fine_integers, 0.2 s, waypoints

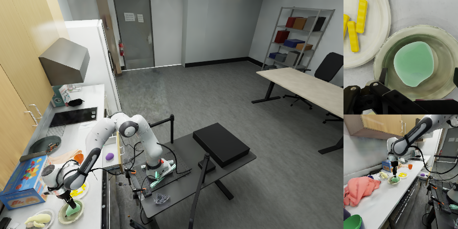R 608 77 280, -2 1 -100, -37 93 2, 88. Camera 318 881 1377, -40 -71 -58, -87 49 0
60819,7748,28007,5952,-30691,-275,8754

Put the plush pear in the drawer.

60943,7566,24945,5325,-30958,-15,8800
